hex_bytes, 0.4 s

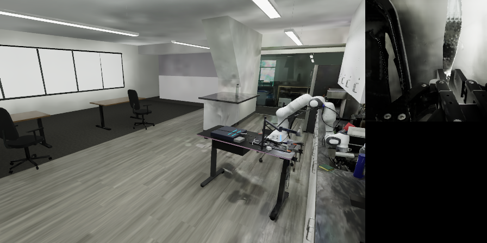R 1538 948 1705, 3 100 -7, -87 6 48, 19. Camera 818, 0 27 96, 100 0 0

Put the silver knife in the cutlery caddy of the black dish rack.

88C7DF77380181C815FEF
